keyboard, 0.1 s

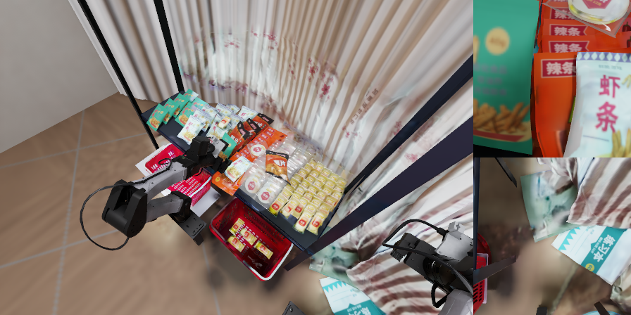R 451 561 89, 29 89 35, 75 1 -66, 94. L -63 753 548, 54 60 58, 73 0 -68, 93. Camera 867, 0 81 59, 100 0 0

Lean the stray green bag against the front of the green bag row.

L> a6 f2 w4 i2 l1
